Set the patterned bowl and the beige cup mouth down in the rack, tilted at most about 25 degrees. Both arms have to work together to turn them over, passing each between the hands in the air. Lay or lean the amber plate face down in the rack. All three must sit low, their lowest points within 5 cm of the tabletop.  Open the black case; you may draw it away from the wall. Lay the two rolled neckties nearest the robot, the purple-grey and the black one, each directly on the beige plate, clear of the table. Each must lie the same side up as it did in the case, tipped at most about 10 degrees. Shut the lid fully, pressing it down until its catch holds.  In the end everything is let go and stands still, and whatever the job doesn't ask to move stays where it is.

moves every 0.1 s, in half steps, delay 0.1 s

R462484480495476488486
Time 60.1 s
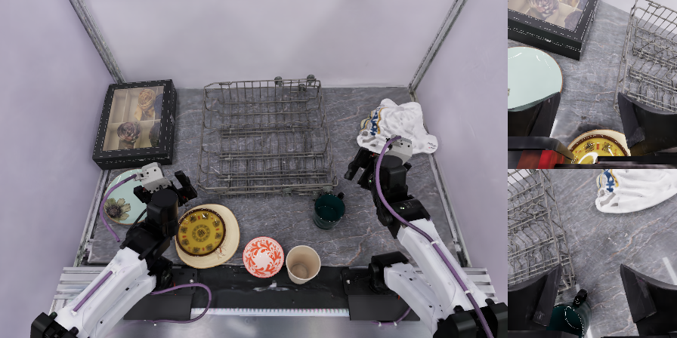C560 R575703365513547587594523474086 L433709360479528594594480527085

R422470459488450474486
R388452440483428464477
R380432433486420458486
R393436428485420456477
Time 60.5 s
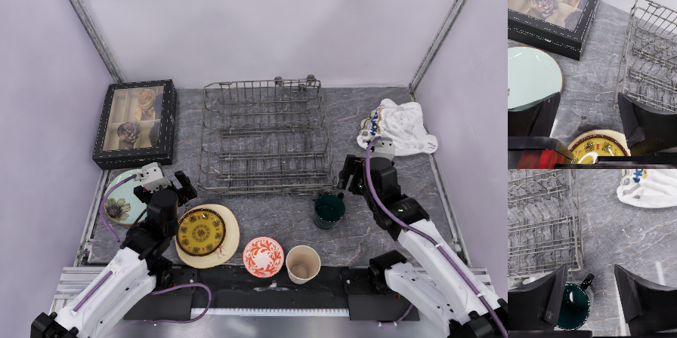C560 R562700360496552586599513496064 L433709360479528594594480527085

R403454419482422450485
R418470411479422448486
R425478406481422446495
R439484399481422446500
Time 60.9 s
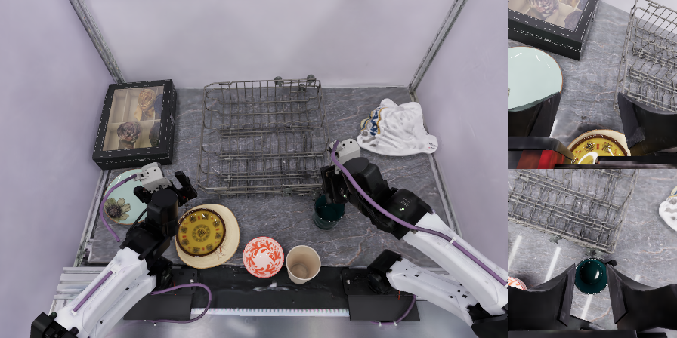C560 R543692348472561574592495539044 L433709360479528594594480527085

R444486393482420447500
R452488387484420452500
R457494381484418452500
R470500376482420453500
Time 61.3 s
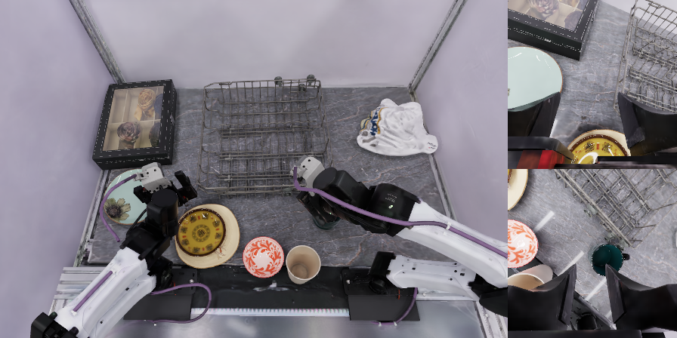C560 R532691332461575554565481574042 L433709360479528594594480527085

R477500374482420453500
R491502373481422455500
R501504371481422457500
R512510367481424457500
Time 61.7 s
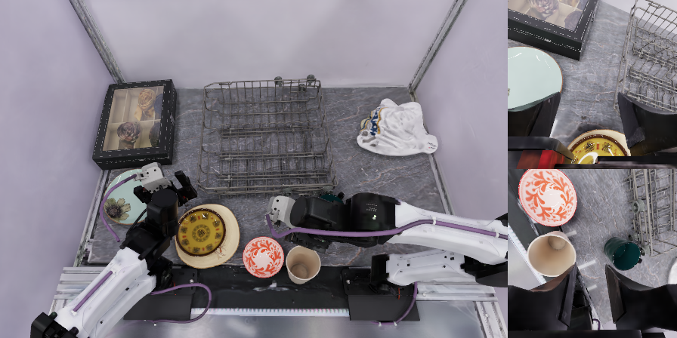C560 R525692313462587530525478594042 L433709360479528594594480527085

R516512366481424457500
R517530398485436463500
R516548429486448470500
R515538468490468481500
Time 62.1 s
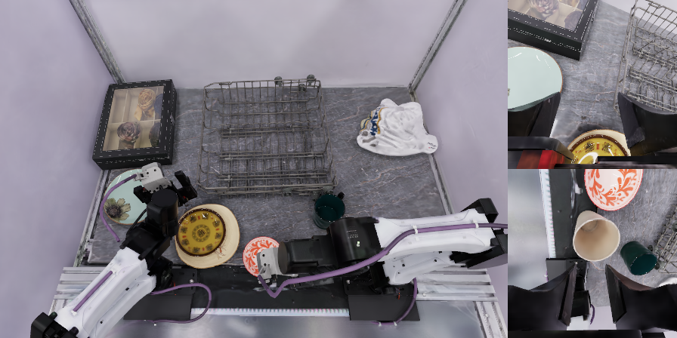C560 R526696294472596510485485598042 L433709360479528594594480527085

R513526485494480489500
R502508489495488496500
R499502492497492497500
R501502493498494499500
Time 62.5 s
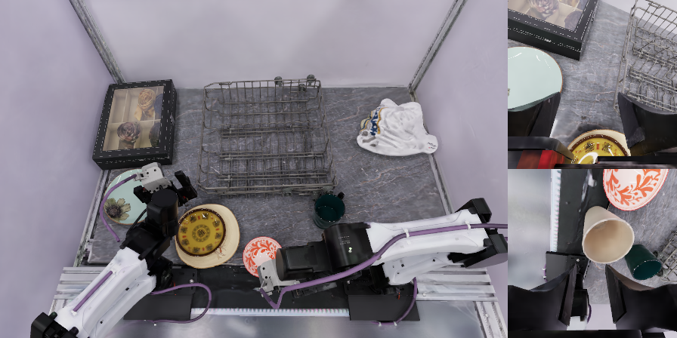C560 R527699292477597506476489596042 L433709360479528594594480527085

R500502494
R500502494
R501502496
hold
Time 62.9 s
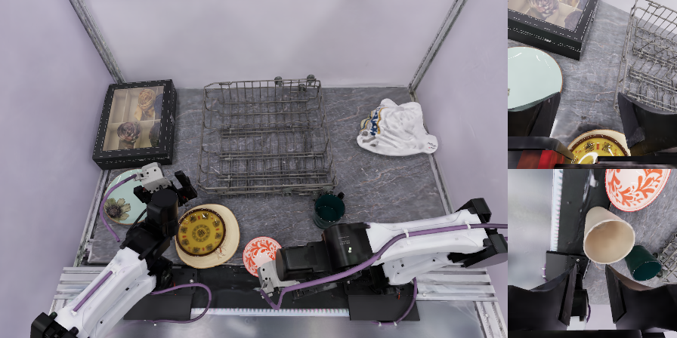C560 R527700292478597505474489596042 L433709360479528594594480527085

hold
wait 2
R504522495
R506542490
R504558490
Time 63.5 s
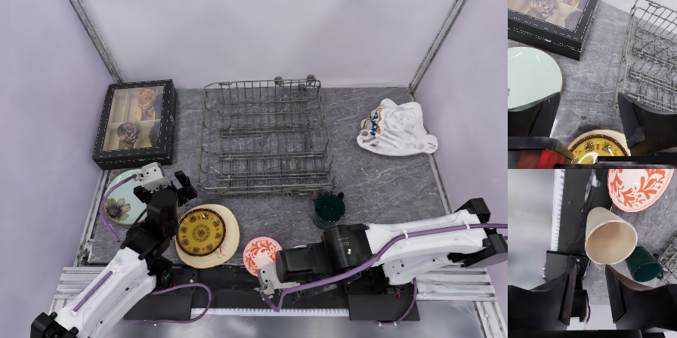C560 R528702291479598504473490596042 L433709360479528594594480527085

R495556493
R480550499499506510500
R475548502498508511500
R473540501498506511500
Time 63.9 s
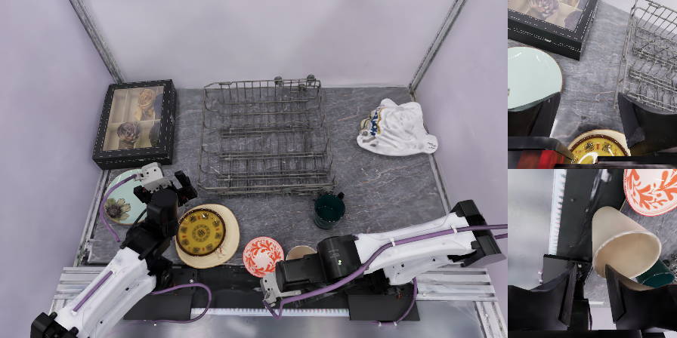C560 R529712290482598504470490595042 L433709360479528594594480527085

R475534502499506510500
R479520503499506507500
R483508504500506506500
R488500505499506504500
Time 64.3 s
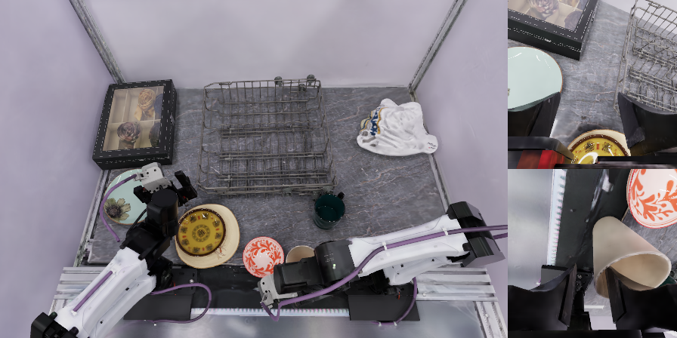C560 R527717289480598504470490595042 L433709360479528594594480527085

R493498505500506503500
R495498506500506503500
R496498505500506503500
R498498506500506503500
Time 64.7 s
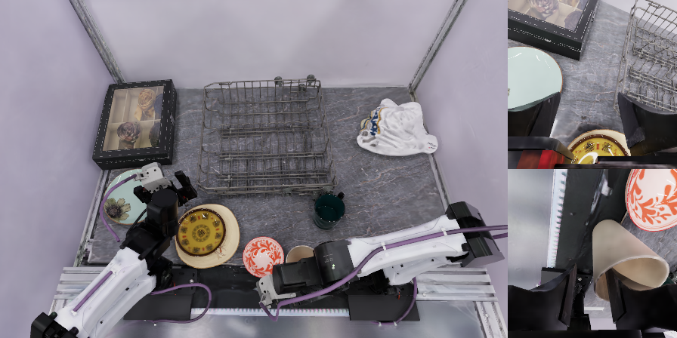C560 R526718289479598504471490595042 L433709360479528594594480527085

R499498504
hold
hold
hold
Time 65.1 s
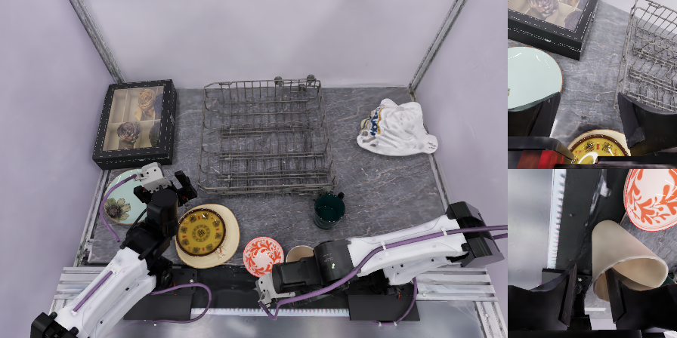C560 R526718290478597504472490595042 L433709360479528594594480527085

hold
hold
R500500500500500500460
R500500500500500500460
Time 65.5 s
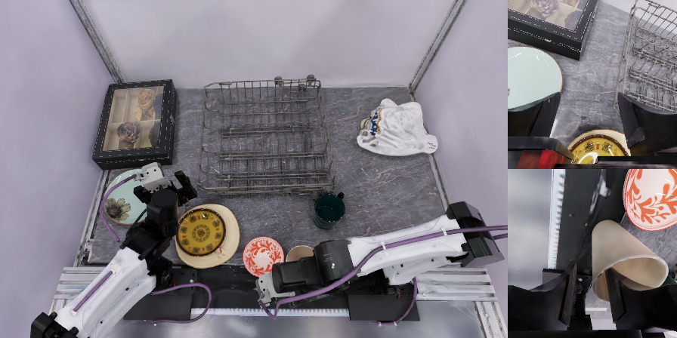C560 R526718290478597504473490596036 L433709360479528594594480527085

R500500500500500500471
R500500500500500500494
R500498500500500500494
R500498500500500500494
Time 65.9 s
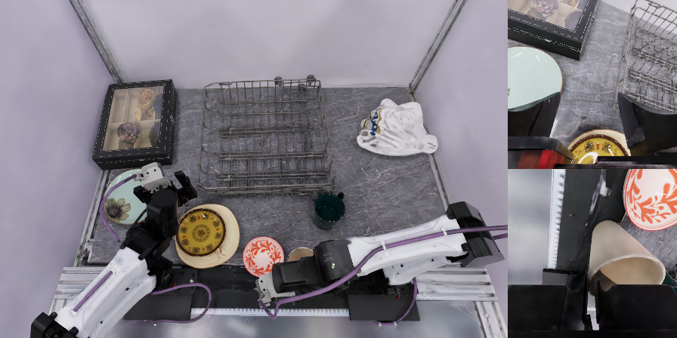C560 R526718290478598504473490596007 L433709360479528594594480527085

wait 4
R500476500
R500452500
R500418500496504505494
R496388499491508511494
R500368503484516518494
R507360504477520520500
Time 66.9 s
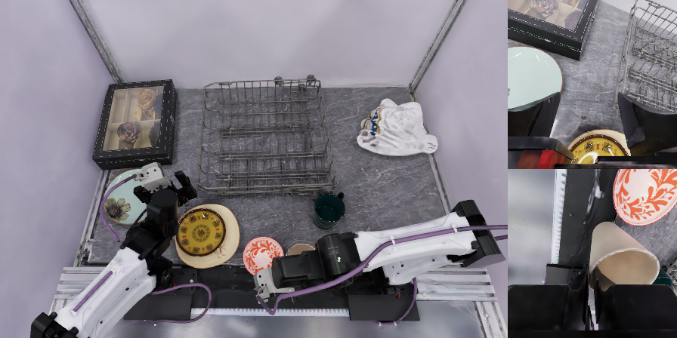C560 R524707290473596503476490597003 L433709360479528594594480527085

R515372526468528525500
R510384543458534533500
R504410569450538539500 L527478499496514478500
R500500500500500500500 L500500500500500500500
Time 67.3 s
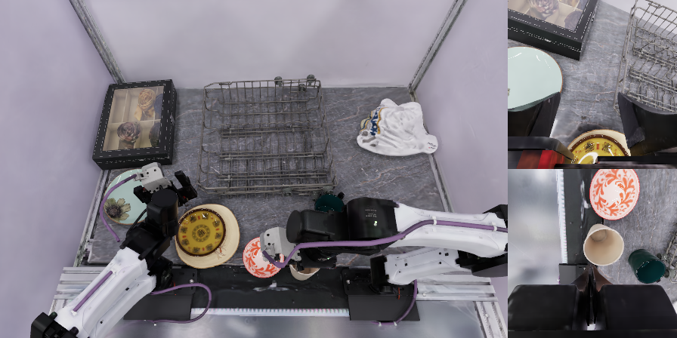C560 R524687298457590498499501600000 L433709360480529594594480526085

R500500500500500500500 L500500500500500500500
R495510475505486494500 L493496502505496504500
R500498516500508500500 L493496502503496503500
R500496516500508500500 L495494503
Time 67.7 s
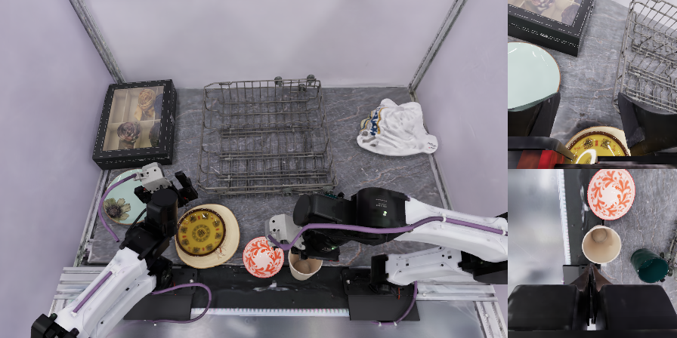C560 R524686299455589497502504600000 L434710359482531593594478526085

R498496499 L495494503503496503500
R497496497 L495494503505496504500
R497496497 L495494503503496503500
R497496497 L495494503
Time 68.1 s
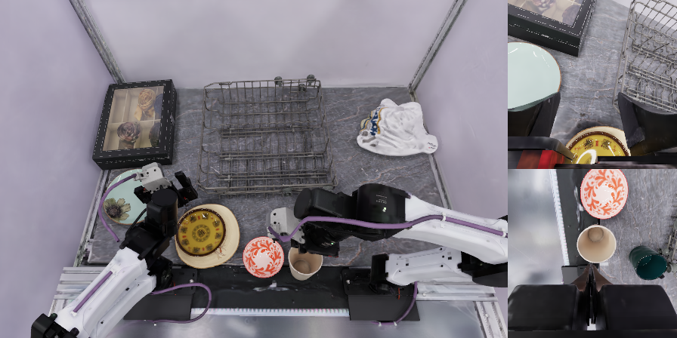C560 R525686301455589498504504600000 L434710359481531593594479526085

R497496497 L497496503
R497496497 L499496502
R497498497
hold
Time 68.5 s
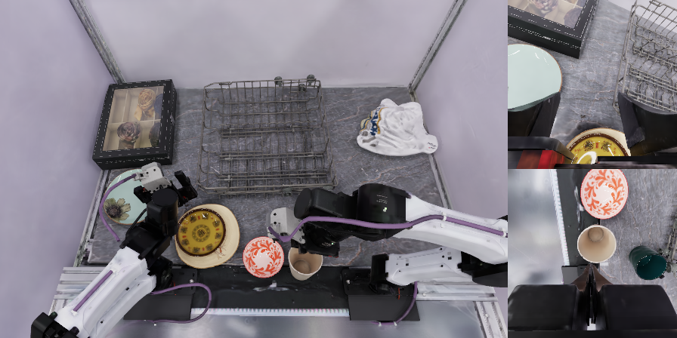C560 R524685301455589498504504600000 L433709360480530593594479527085

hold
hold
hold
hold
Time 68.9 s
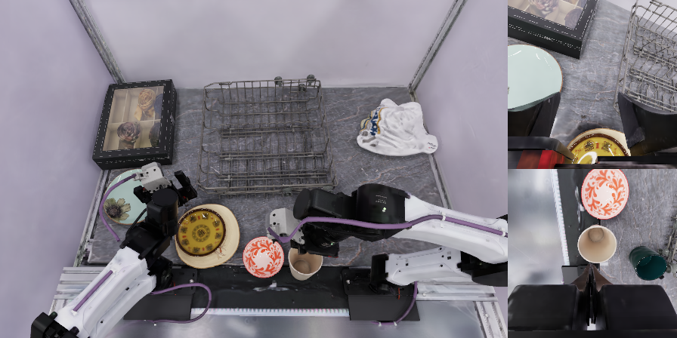C560 R524686301455589498504504600000 L433709360479530593594479527085

hold
R510516488508490491514
R521532476514480481514
R529546467519472472528
R539562470523470464517
R542574479526474461524
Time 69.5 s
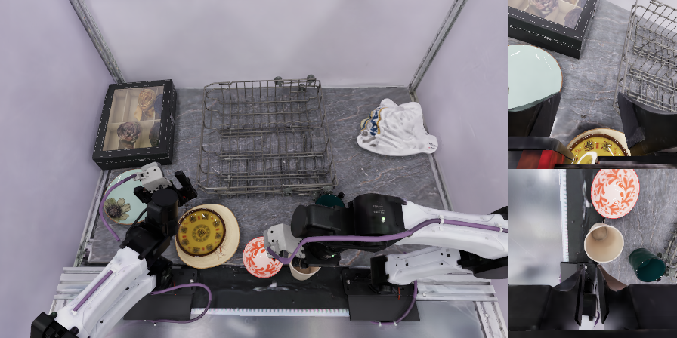C560 R525686296458591497493501600017 L433709360480530593594479527085

R543580484527476463514
R527582497521484473510
R515584507516494482500
R498584517511502491500
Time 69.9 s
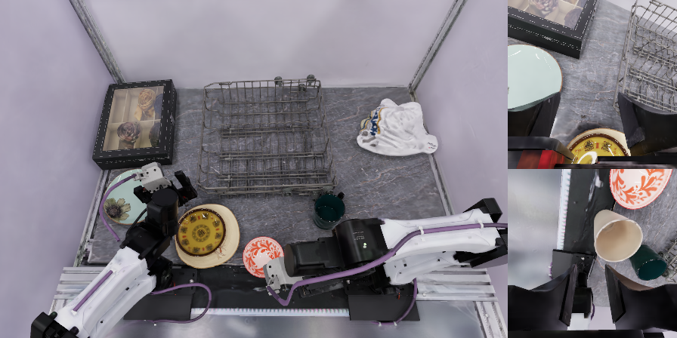C560 R530698290475597501476493597041 L433709360480530593594479527085

R484582515507502498500
R478580513
R475578513
R478568513
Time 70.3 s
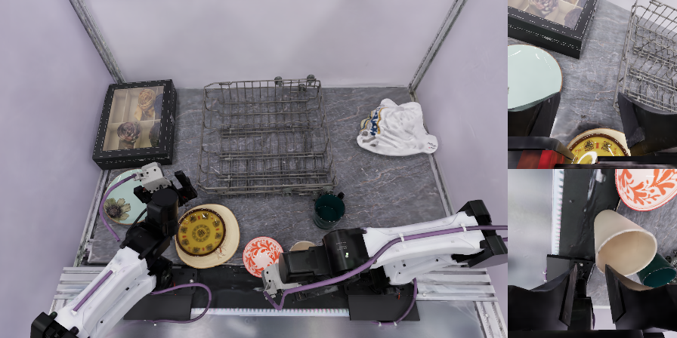C560 R529709291479598503476492597041 L433709360480530593594479527085

R480558514
R485540514
R491526513
R498518514
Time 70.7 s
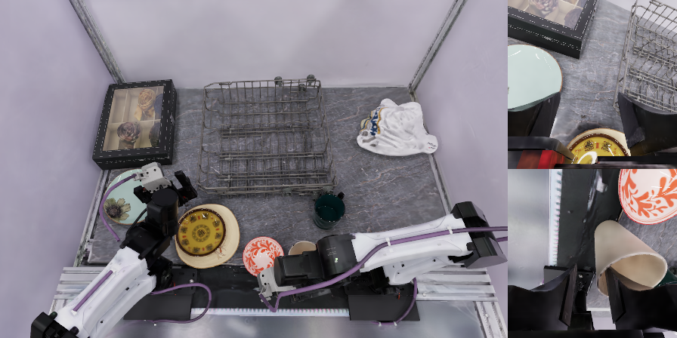C560 R527715291478598503476492597041 L433709360480530593594479527085

R504516514
R507516514
R508516515505502497500
R508514512
